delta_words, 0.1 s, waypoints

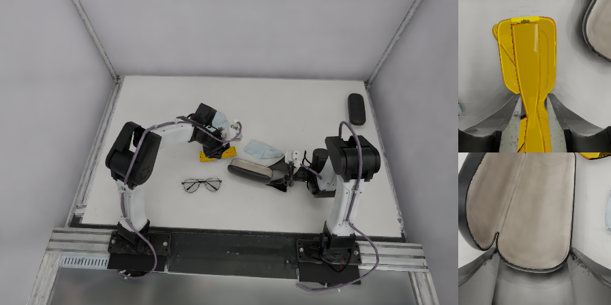R 132 943 440, -98 12 17, 17 0 99, 60. L -52 942 534, 57 82 9, 16 -1 -99, 25. Camera 960, -1 87 49, 100 2 0

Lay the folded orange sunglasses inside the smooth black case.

R right 0 tipaway 0 close 5 L left 4 down 4 near 3 ccw 1 tipleft 2 close 19
